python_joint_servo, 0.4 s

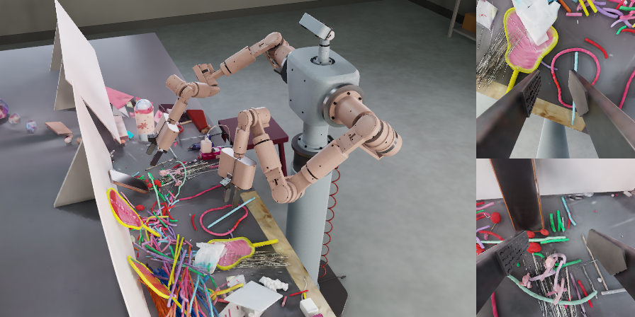R joints -34 76 48 -81 25 92 39, 635 -242 117, 53 -3 -85, -4 -100 1, 82. L joints -130 -103 147 -106 -21 136 -94, 427 180 145, 20 9 -98, 41 -91 0, 38. Camera 870 1475 1268, -28 -78 -56, -94 34 0
right.servo_j([-0.587, 1.328, 0.844, -1.410, 0.431, 1.614, 0.673])
right.gripper.move(0.082)
left.servo_j([-2.276, -1.803, 2.567, -1.854, -0.363, 2.368, -1.643])
left.gripper.move(0.038)

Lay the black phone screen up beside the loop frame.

right.servo_j([-0.471, 1.394, 0.605, -1.281, 0.395, 1.334, 0.838])
right.gripper.move(0.081)
left.servo_j([-2.274, -1.806, 2.571, -1.846, -0.361, 2.364, -1.644])
